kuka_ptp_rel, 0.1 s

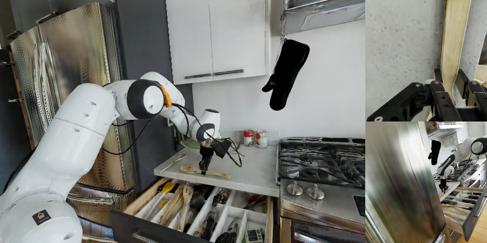R joints -13 34 4 -92 15 131 -109, 711 -74 17, 13 21 -97, -99 4 -13, 22. Camera -137 -413 454, 87 46 -17, 45 -89 -9

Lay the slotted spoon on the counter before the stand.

PTP_REL {A1 -0.11, A2 0.29, A3 0.08, A4 0.51, A5 0.07, A6 -0.35, A7 -0.10}
GRIP(3.5)
